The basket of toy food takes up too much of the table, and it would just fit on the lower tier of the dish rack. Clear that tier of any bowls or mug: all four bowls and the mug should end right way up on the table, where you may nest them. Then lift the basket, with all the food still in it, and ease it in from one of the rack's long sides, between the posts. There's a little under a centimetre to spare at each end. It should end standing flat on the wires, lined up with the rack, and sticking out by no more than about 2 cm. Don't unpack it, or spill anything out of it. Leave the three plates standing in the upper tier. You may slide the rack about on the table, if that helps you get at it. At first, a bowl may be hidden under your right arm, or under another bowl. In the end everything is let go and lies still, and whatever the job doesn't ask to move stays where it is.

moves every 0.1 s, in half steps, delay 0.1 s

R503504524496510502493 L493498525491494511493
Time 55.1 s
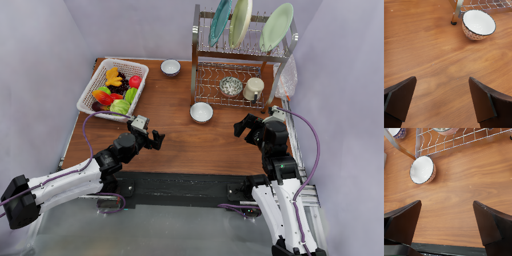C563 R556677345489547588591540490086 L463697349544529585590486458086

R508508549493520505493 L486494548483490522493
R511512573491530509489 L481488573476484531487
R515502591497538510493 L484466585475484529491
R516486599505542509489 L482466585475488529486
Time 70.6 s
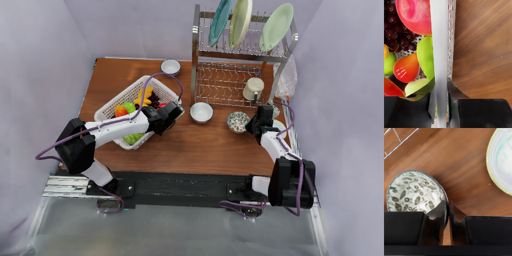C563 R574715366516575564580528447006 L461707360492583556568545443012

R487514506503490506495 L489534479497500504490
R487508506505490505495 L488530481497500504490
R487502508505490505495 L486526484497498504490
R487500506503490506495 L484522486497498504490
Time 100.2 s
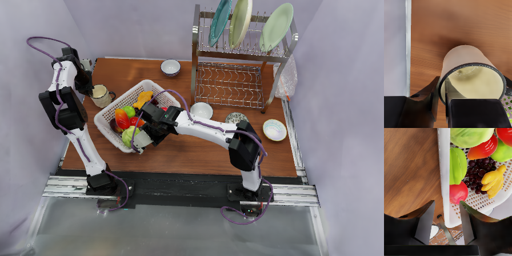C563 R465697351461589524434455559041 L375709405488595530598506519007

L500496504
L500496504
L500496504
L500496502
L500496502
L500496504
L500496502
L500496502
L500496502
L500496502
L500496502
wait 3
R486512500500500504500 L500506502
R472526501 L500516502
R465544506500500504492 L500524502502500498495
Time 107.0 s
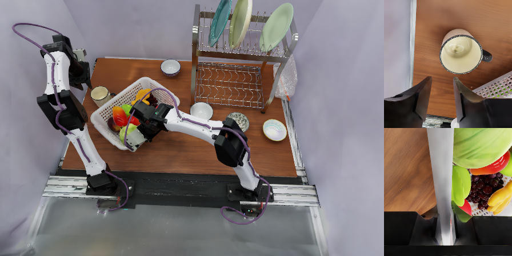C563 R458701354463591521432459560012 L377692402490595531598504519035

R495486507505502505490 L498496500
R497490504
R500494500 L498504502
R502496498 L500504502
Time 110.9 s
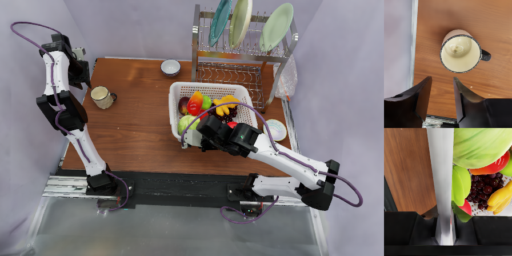C563 R526680334475584547502451587012 L377691402490594532598504519035

R595534518494514467490
R581534520492510467490
R568534516490506469490
R554536515488502469490
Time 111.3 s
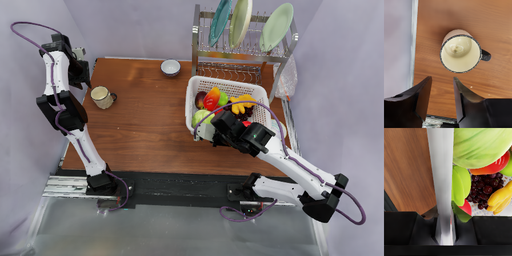C563 R537680338482584552512449585012 L377691402490594532598504519035

R542538513486498471490
R532538512485496474490
R526538511485496476490
R520536512485496478490
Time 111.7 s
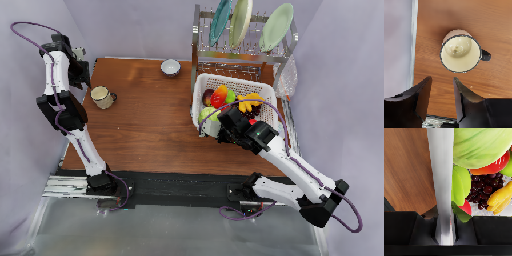C563 R543681341487584553514449585012 L377691402490594532598504519035

R518536514485498480490
R518536516485498480490
R514536512485498480490
R509538509485496480490
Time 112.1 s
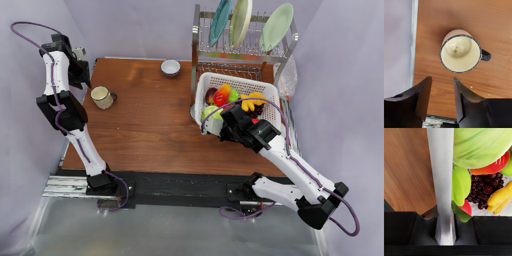C563 R545681342488584553515449584012 L377691402490594532598504519035

R503538506485494480490
R503538506483494480490
R503538506483494480490
R502538504483494480490
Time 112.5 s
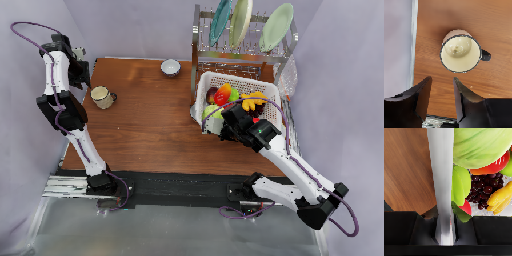C563 R546681343489584553515449584012 L377691402490594532598504519035

R504534501486494484490
R506524499490496487490
R506514497493498493490
R504506500
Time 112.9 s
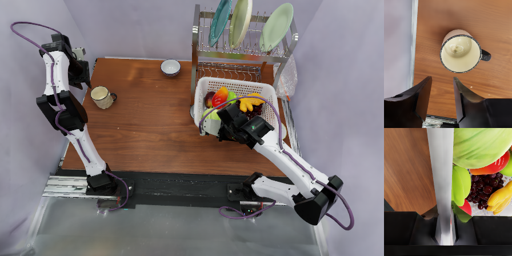C563 R546685343493587548509452587012 L377691402490594532598504519035

R504502498
R504500498
R501498496
R501498496
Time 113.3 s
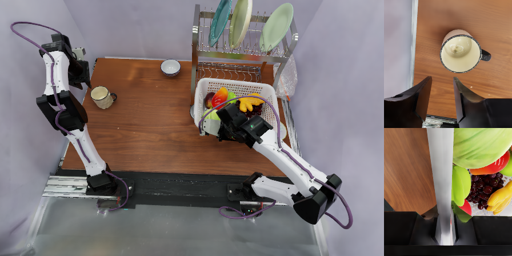C563 R546685344494588547508453588012 L377691402490594532598504519035

R497500504500502500490
R492500513502500498490
R487500528
R483498538504498498490
R482492551506498499490
R479484561510496503490
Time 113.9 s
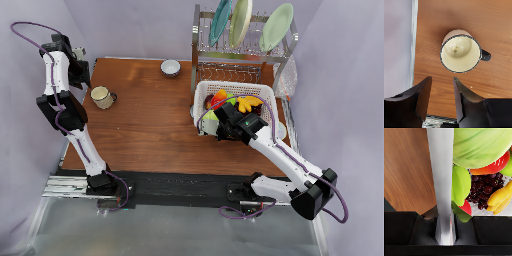C563 R546689345497590544506457590012 L377691402490594532598504519035

R482476565513498504490
R484472563513496506490
R482470553513496508490
R486472546511496509490
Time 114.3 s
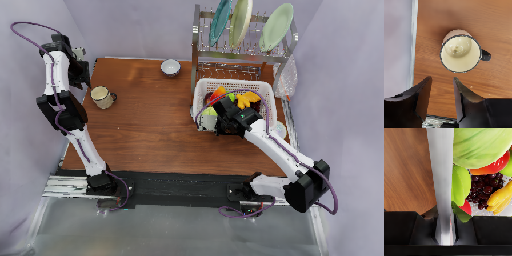C563 R546690351499590543505457590012 L377691402490594532598504519035

R487472540511498509490
R487472540509498507490
R486472534511498507490
R488472534511500509490
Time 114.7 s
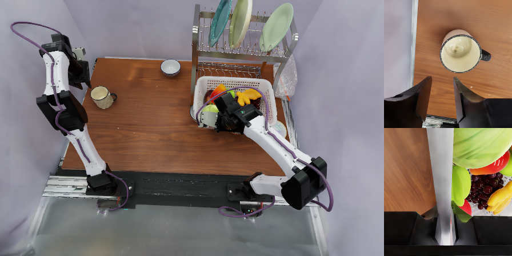C563 R546690355499590543505457590012 L377691402490594532598504519035

R494474531511502509490
R498474531509502509490
R494474529509502507490
R487472526511500509490
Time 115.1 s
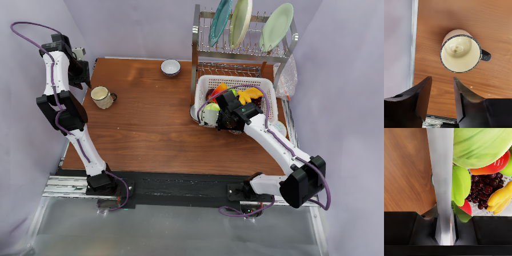C563 R547690356500590543506457590012 L377691402490594532598504519035

R485472522511500509490
R484472520511500509490
R484472520511500509490
R486472520511500509490
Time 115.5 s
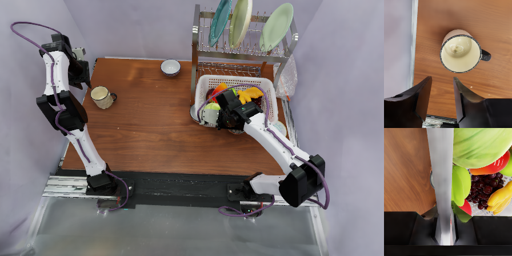C563 R547690357500590543506457590012 L377691402490594532598504519035

R486474520511500507490
R490482515509500505490
R495492509
R498498502
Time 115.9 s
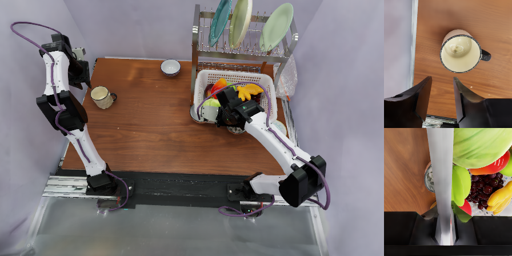C563 R546687359497588547507454588012 L377691402490594532598504519035

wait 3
R498502502
R497500508
R498500514500498500490
R497500521
R496500517
